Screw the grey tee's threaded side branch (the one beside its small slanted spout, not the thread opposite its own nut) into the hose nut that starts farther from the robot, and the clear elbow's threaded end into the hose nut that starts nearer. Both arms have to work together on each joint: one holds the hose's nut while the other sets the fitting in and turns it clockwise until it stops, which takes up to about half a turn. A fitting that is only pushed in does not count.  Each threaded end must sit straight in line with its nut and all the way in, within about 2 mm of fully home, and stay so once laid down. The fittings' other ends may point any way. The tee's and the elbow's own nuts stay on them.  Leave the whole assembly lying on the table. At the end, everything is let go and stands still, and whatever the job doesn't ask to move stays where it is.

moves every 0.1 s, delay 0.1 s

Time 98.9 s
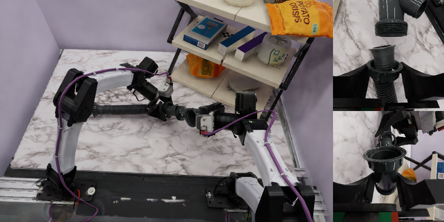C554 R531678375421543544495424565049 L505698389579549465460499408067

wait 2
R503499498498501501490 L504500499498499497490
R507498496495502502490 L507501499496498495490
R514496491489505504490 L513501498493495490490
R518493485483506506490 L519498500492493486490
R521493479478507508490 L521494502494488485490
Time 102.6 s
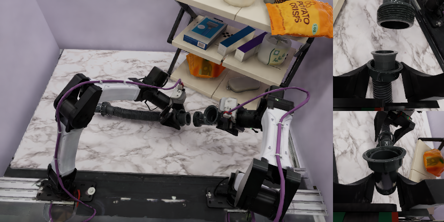C554 R546672366423549540520459589049 L519698380584543467466494406067

hold
L498501499
L498501499
R498504502503499498490
R495508505505498495490 L498501499
R491515510510496491490 L498501499
R488523513512495488490 L498501499
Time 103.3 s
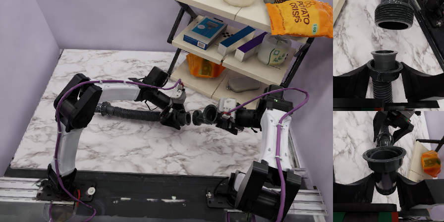C554 R545672367423549541518456588049 L519698380584543467466494406067

R490525515512497488490
R494522518511499489490
R497517518509501491490
R498514517508501492490
R498511513505502494490
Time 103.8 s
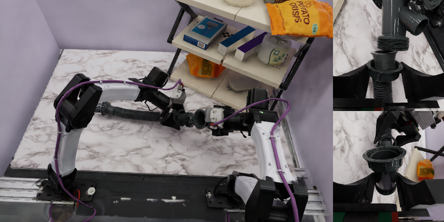C554 R538678369424551540505443582049 L519698380584543467466494406067

R498509511504503495490
R498506509502504496490
R497506508501504497490
R498506508501504497490
R498508508500504497490
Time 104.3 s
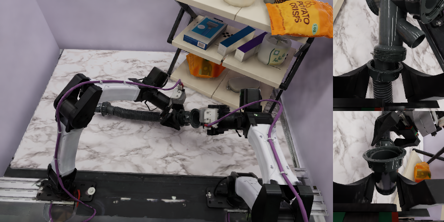C554 R534678371424551541502440580049 L519698380584543467466494406067

R499509508500504497490
R500510508501504497490
R502510507501504498490
R503510507501503498490 L500498501
R504509506501503497490 L501498501
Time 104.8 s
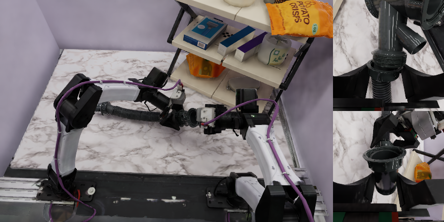C554 R533679372425551541503440580049 L518699380584543467467494406067

R504509506501503497490 L501498500
R504509506501503497490 L501498500
R504509506501503497490 L501498500
R504508505501502497490 L501498500
R503505504 L502497500
